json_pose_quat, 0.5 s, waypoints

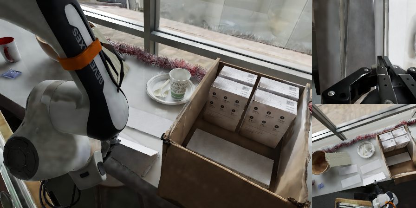R 328 -175 76, 63 29 -72, 69 22 69, 5. Camera 134 -542 603, 52 53 -68, 73 -69 2
{"arm": {"position": [0.328, -0.175, 0.076], "rotation": [0.187, 0.533, 0.758, 0.325], "gripper": 0.005}}

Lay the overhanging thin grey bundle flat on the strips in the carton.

{"arm": {"position": [0.404, -0.149, 0.274], "rotation": [0.126, 0.566, 0.784, 0.222], "gripper": 0.000}}
